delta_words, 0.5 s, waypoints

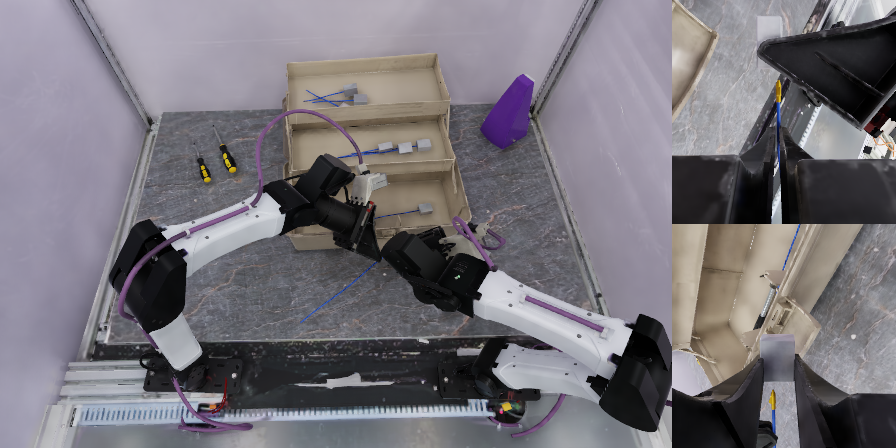R 123 777 400, 9 59 80, 43 70 -57, 24. L 64 766 376, 81 58 -9, 44 -70 -56, 1. Camera 943, -2 86 50, 100 2 0

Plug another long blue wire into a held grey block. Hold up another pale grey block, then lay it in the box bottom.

R near 1 tipaway 0 close 24 L right 2 down 5 away 4 tipnear 1 tipleft 1 close 1
